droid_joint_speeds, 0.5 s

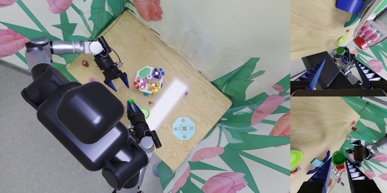R joints 29 -29 21 -119 -88 42 52, 176 -20 92, 32 84 -43, -40 53 75, 43. L joints -16 60 -37 -106 116 60 47, 203 77 126, -17 -83 -52, 63 -50 59, 99. Camera 157 -153 1235, 9 8 -99, 68 -73 0

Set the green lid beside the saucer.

[0.07, 0.20, 0.02, 0.12, -0.14, 0.02, -0.23, 1.00, 0.04, -0.09, -0.01, 0.11, 0.07, 0.04, 0.04, 0.03]
